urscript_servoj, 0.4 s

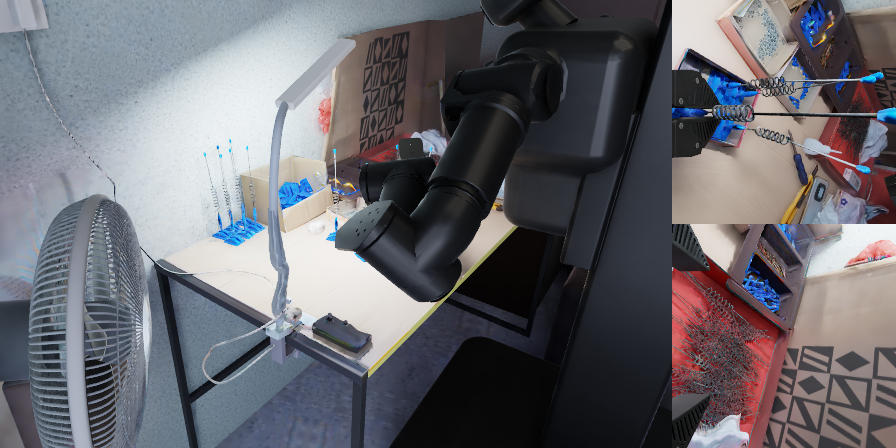R joints 26 -21 -51 -133 -9 52 63, 374 -457 150, 76 31 -58, 37 -93 -1, 108. L joints 10 66 -28 -154 53 43 12, 236 21 96, 37 -67 -64, -84 -54 8, 8. Camera -230 981 626, 51 -72 -47, -81 -59 1
servoj([0.4622, -0.3680, -0.8820, -2.3158, -0.1622, 0.9042, 1.0939]) # right
rq_move(0) # right
servoj([0.1802, 1.1519, -0.4894, -2.6888, 0.9265, 0.7447, 0.2026]) # left
rq_move(237) # left

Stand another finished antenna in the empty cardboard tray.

servoj([0.1791, 1.1429, -0.4922, -2.6952, 0.9284, 0.7477, 0.2065]) # left
rq_move(255) # left
